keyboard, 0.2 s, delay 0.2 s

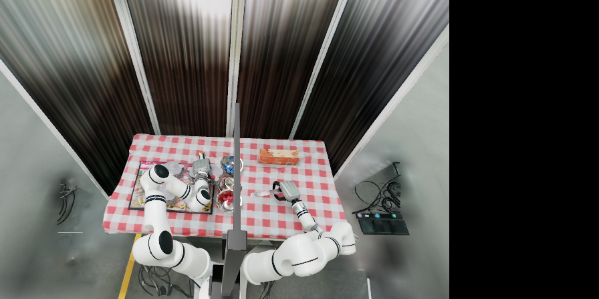R 289 1278 591, -74 67 12, -19 -38 91, 24, tips -22 100 109, -39 121 136, -35 88 77, -47 85 61, -66 89 51. L -41 1208 661, 52 85 9, -17 0 99, 93, tips 9 76 135, 22 155 141, 29 86 94, 42 85 73, 60 88 60. Camera 1352, 2 83 56, 100 -2 0

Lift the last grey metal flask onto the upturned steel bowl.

R> x24 L> d27 f1 e5 x24
